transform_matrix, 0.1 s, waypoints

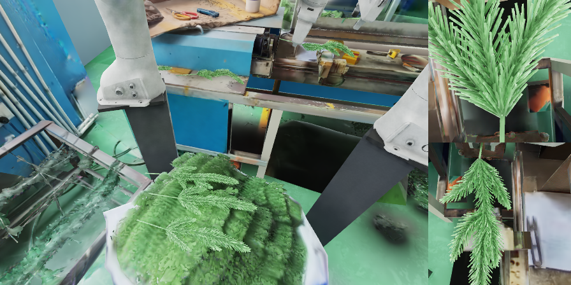R 394 -263 80, 10 21 -97, 100 -2 10, 78. L 381 -81 -17, 5 14 -99, -99 11 -3, 8. Camera -565 -7 380, 64 18 -75, 27 -96 0
right matrix: -0.001 0.995 0.098 0.394 0.978 -0.019 0.208 -0.263 0.209 0.096 -0.973 0.080; gripper: 0.078
left matrix: -0.104 -0.994 0.045 0.381 -0.985 0.109 0.137 -0.081 -0.141 -0.030 -0.990 -0.017; gripper: 0.008

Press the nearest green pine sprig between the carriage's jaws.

right matrix: 0.004 0.994 0.105 0.393 0.978 -0.026 0.207 -0.262 0.208 0.102 -0.973 0.080
left matrix: -0.113 -0.992 0.058 0.383 -0.982 0.120 0.149 -0.086 -0.154 -0.040 -0.987 -0.038; gripper: 0.000
